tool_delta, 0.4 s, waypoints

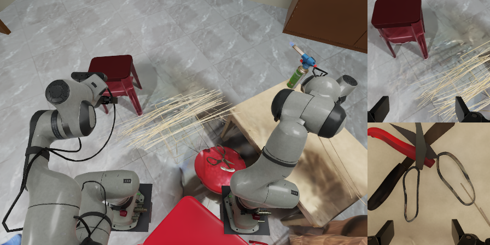R 738 1077 593, 0 100 0, 92 -1 -40, 78. L -351 774 514, 1 86 50, 100 1 -2, 88. Camera 1594, 0 89 46, 100 0 0

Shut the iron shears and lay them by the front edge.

R544515573503513486501
